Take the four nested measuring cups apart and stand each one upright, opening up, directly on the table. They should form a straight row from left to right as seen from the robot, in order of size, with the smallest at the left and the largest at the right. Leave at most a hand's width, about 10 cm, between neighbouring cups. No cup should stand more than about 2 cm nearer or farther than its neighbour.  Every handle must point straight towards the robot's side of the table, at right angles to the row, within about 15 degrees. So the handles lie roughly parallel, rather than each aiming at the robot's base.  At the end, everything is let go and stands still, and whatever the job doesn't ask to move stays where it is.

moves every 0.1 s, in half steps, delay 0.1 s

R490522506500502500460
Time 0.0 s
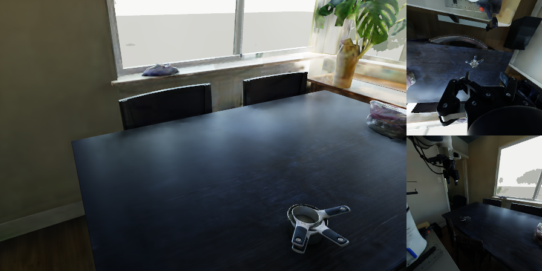C526 R588506336483598507418489443088e661439228

R481544512499504498460
R465582525497518497460
R449612534493532494460
R439636540491546493468
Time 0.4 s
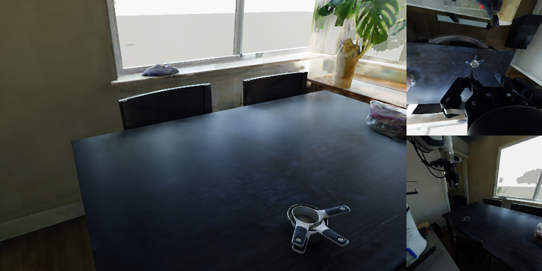C526 R585514338484598507415490448058e657436232

R435648546489554489477
R434654551487560488487
R435654552487562488500
R431654554487562488500
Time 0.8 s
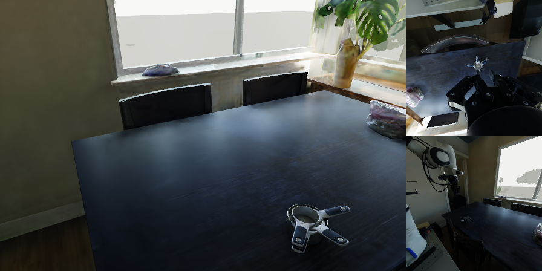C526 R577535343491599507404493473036e645428246

R428652555485562491500
R425652559485562491500
R425652561487562490500
R424656563487562488500
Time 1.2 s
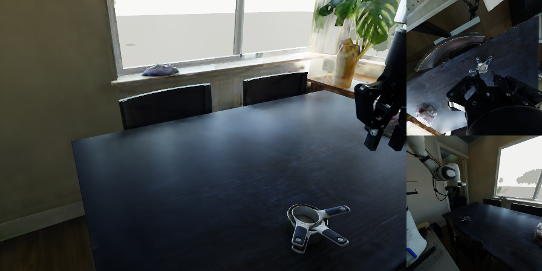C526 R569554347497600503400497500036e631424265

R422658564487562488500
R422656562487560490500
R423654561488558492500
R434634555491546493500
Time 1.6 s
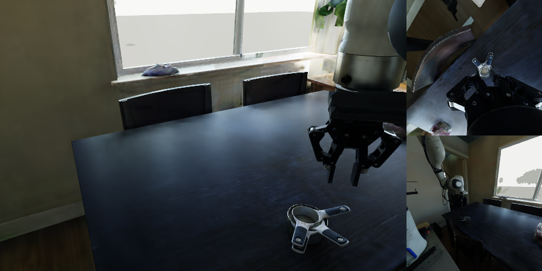C526 R559578354503600496406504532036e616431294

R442614549493534494500
R454584540498520496500
R462560535501512497500
R476534527504506498500
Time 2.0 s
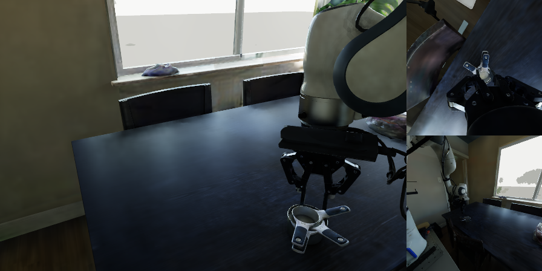C526 R553592358504600492411508545036e609440309

R485516521
R492506516
R495500513
R494500511
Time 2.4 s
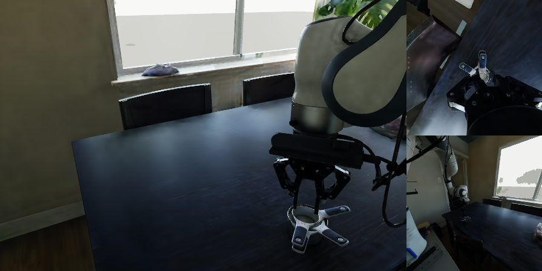C526 R552594360504600492411508545036e607443312

R495502509
R498502505
R499504503
hold
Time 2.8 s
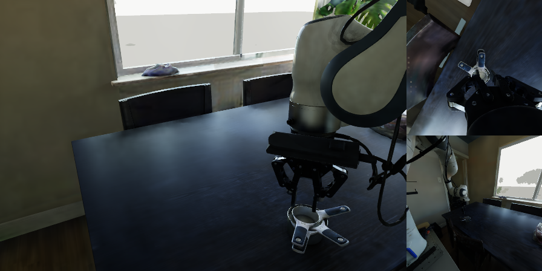C526 R551594361505600494412507546036e606443312

hold
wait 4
R492510481
R484520461
R480536452
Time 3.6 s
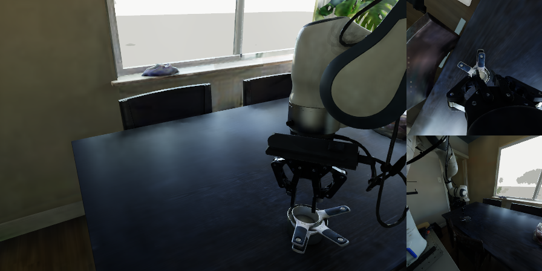C526 R550595360505600494412507546036e605444312

R485544452
R492544460
R499536472
R504530483
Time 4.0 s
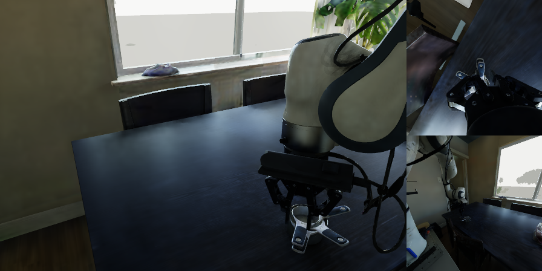C526 R547602353505600493411507546036e602446313

R507524491
R509520494
R507520495
R507520495
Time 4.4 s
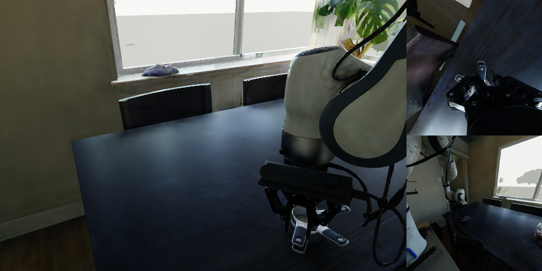C526 R547605353505600493411507546036e600448314

R504520494
R502518495
R503512497
R502506499
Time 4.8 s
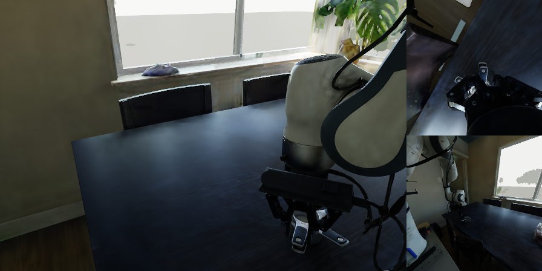C526 R548608352505600493411507546036e599449315

hold
hold
hold
R500498500500502500465
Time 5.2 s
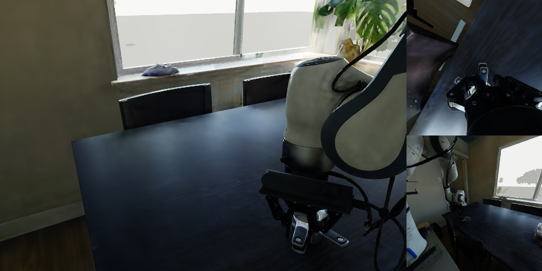C526 R548608352505600493411507546036e599450315

R500500500500502500465
R500500500500502500468
R500500500500500500477
R500500500500500500477
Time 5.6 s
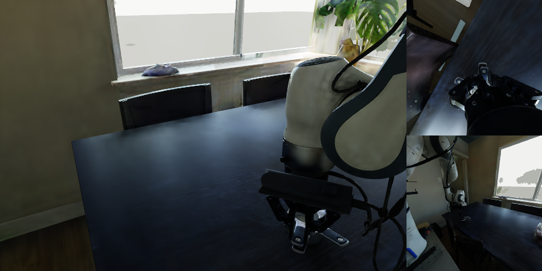C526 R548608352505600493412507546023e599449315

R500500500500500500477
R500500500
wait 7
R502476495
R506454489
R504424483500496500490
R504400477498492501490
R487404479497478499490
R473418487497466499490
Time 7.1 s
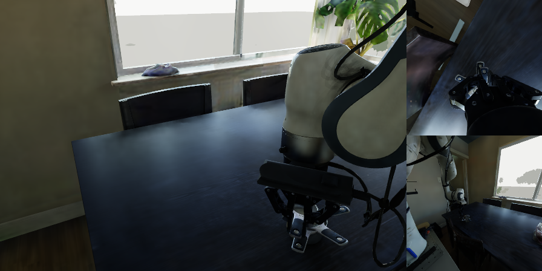C526 R545600352504600496410506544023e600446312

R444454506497448497490
R418488522498432496490
R395512539498420496490
R379532547498414496490
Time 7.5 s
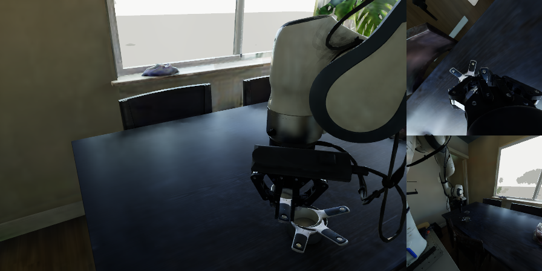C526 R535594355505600499402505517023e599446310

R376542551498416494490
R377546554498420494490
R389548552498426494490
R399548548498430496490
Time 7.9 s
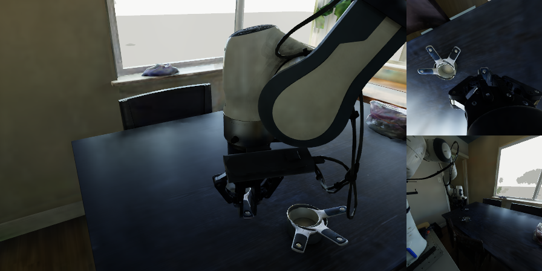C526 R518599361506600502403506478023e592456316

R423556538498444496490
R441562530498458496490
R463562521497474497490
R478556515497484497490
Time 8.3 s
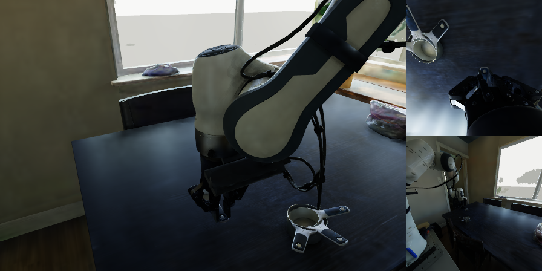C526 R509606365505600504409506458023e586466319

R488544513498490496490
R494532511498492496490
R494520511499492498490
R495514509499494498490
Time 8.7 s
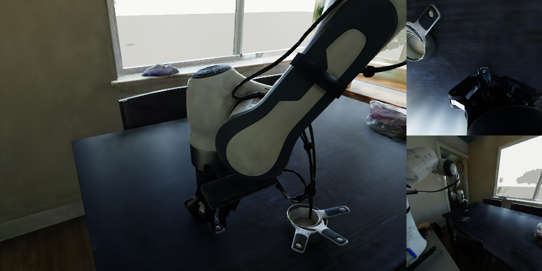C526 R507614365506600503411507455023e584473322

R497506510499494498490
R497502508
R500502506
R500502506
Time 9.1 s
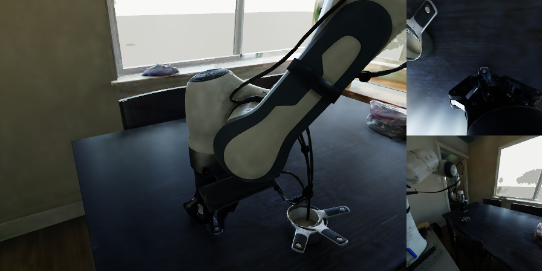C526 R506615366506600503411506455023e583474322

R502502506
R502502506
R502500504
hold
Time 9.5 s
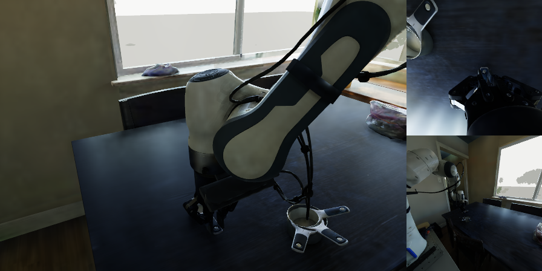C526 R506615367506600503412507453023e583474322

hold
hold
hold
hold
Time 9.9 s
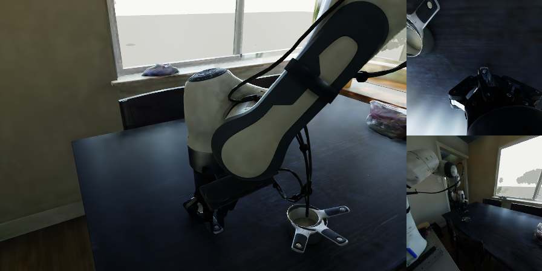C526 R506615367506600503412507452023e583474322

hold
R501502497500500500520
R501502497500500500520
R501500497500500500520
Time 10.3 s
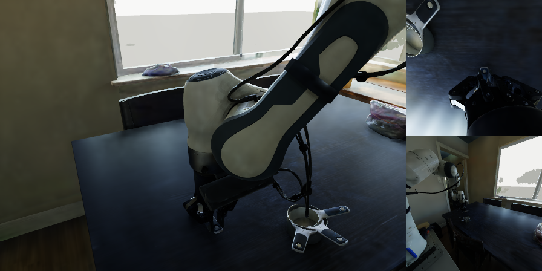C526 R507615367507600503412507452030e583475322

R499498498500500500512
R498496501
R498494501
R498494501
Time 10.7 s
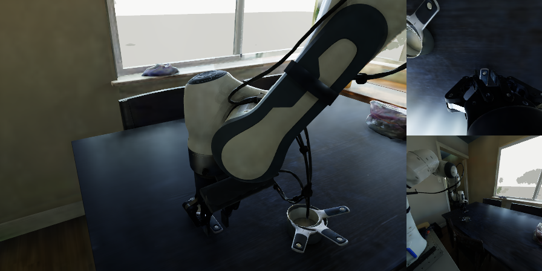C526 R507615367507600503412507452043e583475322

R498494501
R498494501
R500496500
R500496500
hold
R506470500
R511444500
R526406500497486499500
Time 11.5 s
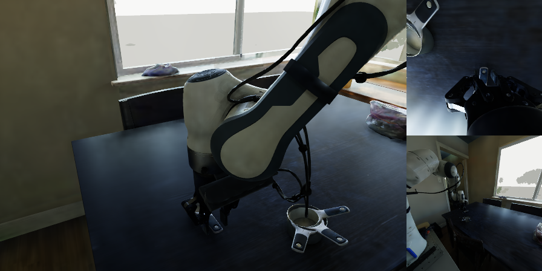C526 R506614367506600503412507452043e583474322

R544376497492470497500
R580382495487450495500
R611400496483440494500
R646440497480428493500
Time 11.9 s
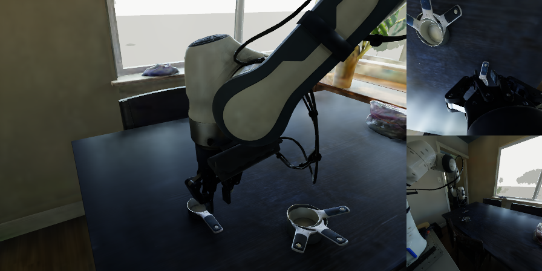C526 R510599369508600503422508439043e589465321

R666472495476420495500
R676492493476416495500
R678498492476414495500
R672498493478412494500
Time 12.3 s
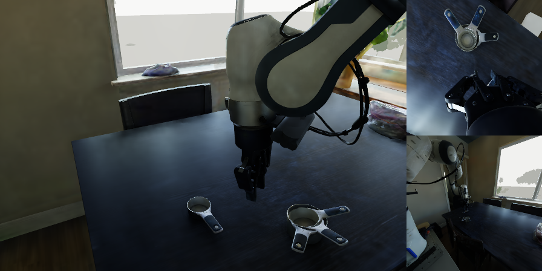C526 R535595372513599496456502410043e603455323

R666494495481412495500
R647492494483424496500
R629490493486436497500
R596490491491458499500
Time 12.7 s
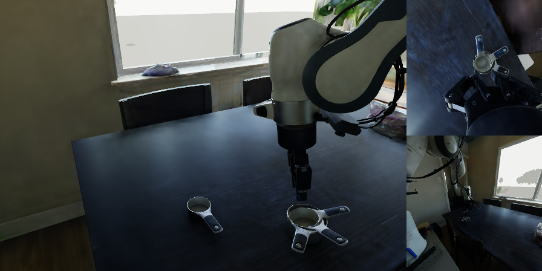C526 R555595374518598493491494401043e612451324

R570490491496474500500
R539490489499486503500
R517492489500492504500
R505494491502494504500
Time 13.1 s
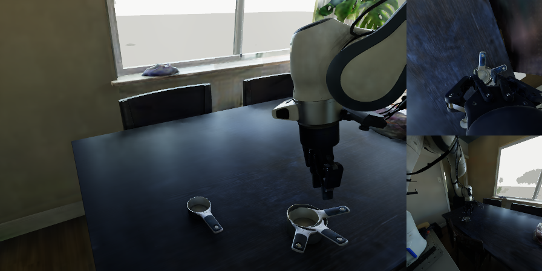C526 R566595373522597492505490401043e617448323

R500496494502496506500
R500496496
R501496497
R501496497
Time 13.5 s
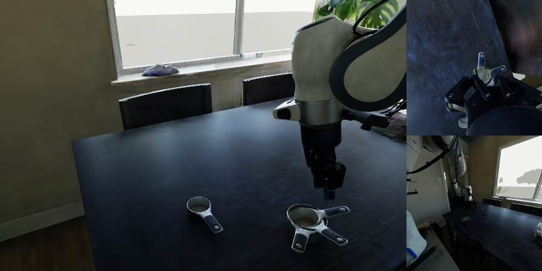C526 R566595373521597492506491401043e617447322

hold
hold
hold
hold
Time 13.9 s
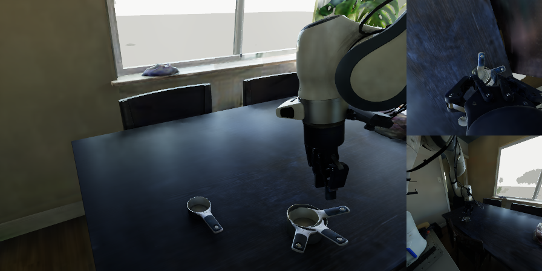C526 R567594372519598493507491401043e618446321

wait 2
R516516502
R531530502502502499500
R538546504504502498500
R538554502
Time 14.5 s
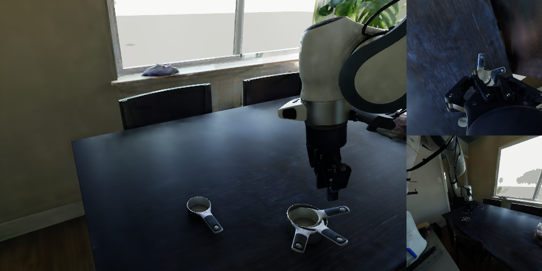C526 R569595372519598494507492401043e618446322

R529554501504504500500
R517550500504504500500
R509544501504504498500
R503538501
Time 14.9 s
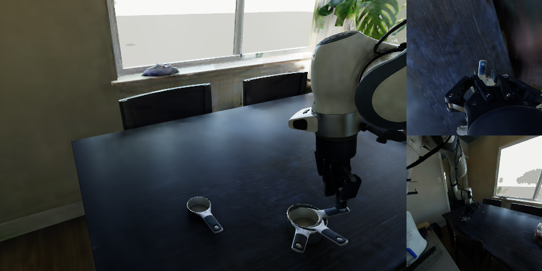C526 R574601372519598495508494401043e619448323

R499536503
R497534503501506497500
R498536505501506497500
R499536507
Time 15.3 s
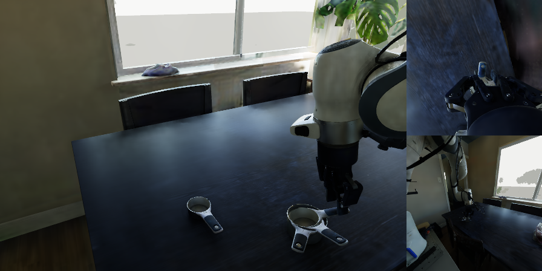C526 R575604371519598495508494401043e619449325

R497532508
R495526509
R494522511
R494518511
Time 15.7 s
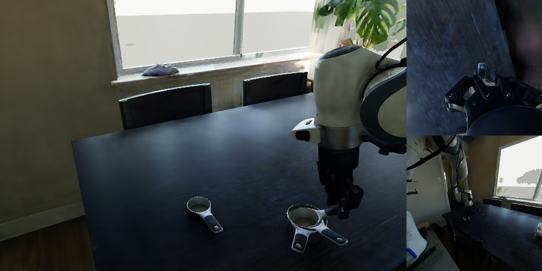C526 R575606371519598495508493401043e618451326

R494516511
R493516509
R494512507
R498508505
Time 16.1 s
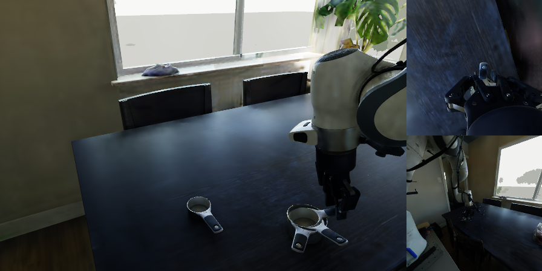C526 R574608372520598496506494400043e617452327

hold
hold
R504496498
R501496497
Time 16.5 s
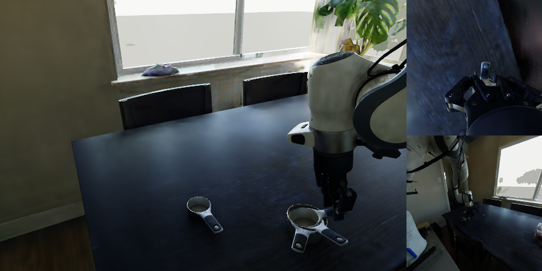C526 R574609373520598495505494400043e616453327

R501496497
R503496497
R501496497
R503496497
R503496497
R503496497
R503496497
R503496497
R503496497
R503496497
R501496497
R501496497
R501496497
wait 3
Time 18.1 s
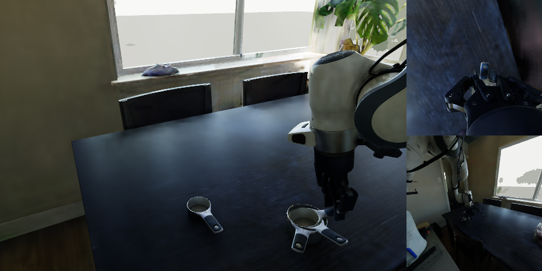C526 R575608372520598496506494400043e616452327

hold
hold
R501500502500500500460
R501500502500500500460
R501500502500500500460
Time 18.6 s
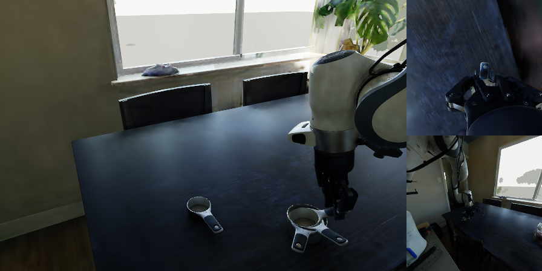C526 R575608372520598496506494400031e616452327

R500500500500500500470
R500500500500500500477
R500500500500500500477
R500500500500500500477
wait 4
R503478497
R505454491
R507418486
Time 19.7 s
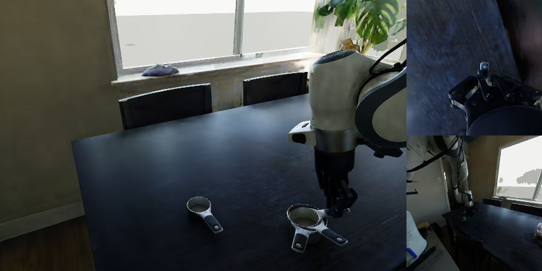C526 R575607372520598496506494400023e617451326

R510388481501504502490
R489392483502516504490
R471406486502528506490
R433446495505546507490
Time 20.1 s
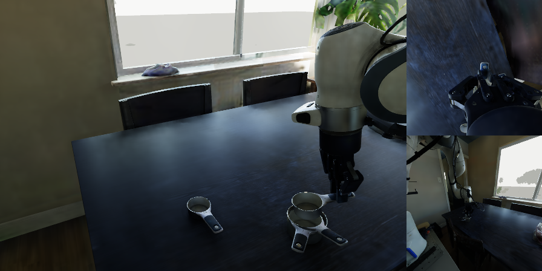C526 R573593372519598496500496400023e619444319

R403480505506564509490
R374508515506578510490
R355524525507586512490
R343538534507592512490
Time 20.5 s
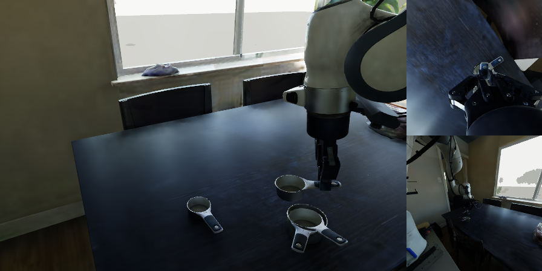C526 R562588372513599496472500404023e617442316

R341546539508594514490
R342550543508592514490
R346552546508590514490
R367566544507578512490
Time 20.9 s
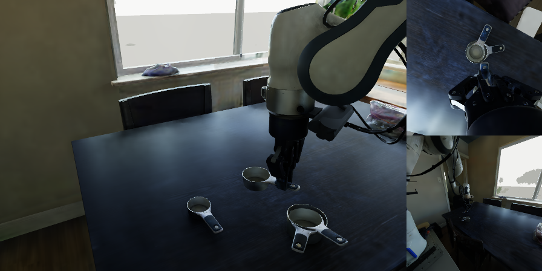C526 R539591375506600497429502429023e606450320

R385580540507566512490
R418594533506544509490
R444602527502528506490
R463594521502516504490
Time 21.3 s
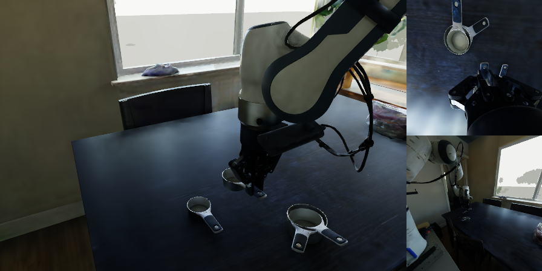C526 R527600378502600499414501449023e598459323

R473584519502510504490
R477566518502506504490
R479554517503504503490
R480544515
